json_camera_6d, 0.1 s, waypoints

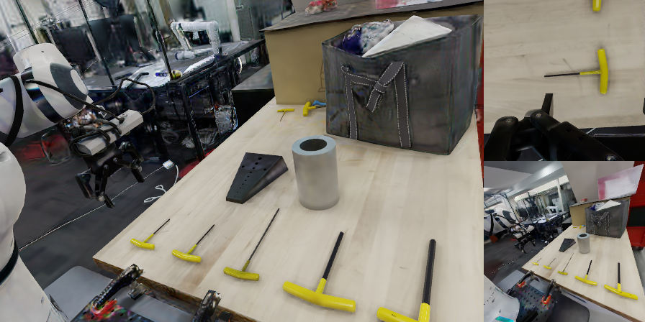R -267 80 751, 35 82 44, -54 57 -62, 88. Camera 505, -20 -86 -47
{"arm": {"position": [-0.267, 0.080, 0.751], "rotation": [0.761, 0.022, -0.648, -0.543, 0.567, -0.619], "gripper": 0.088}}

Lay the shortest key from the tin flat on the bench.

{"arm": {"position": [-0.268, 0.079, 0.755], "rotation": [0.760, 0.025, -0.649, -0.545, 0.568, -0.616], "gripper": 0.088}}
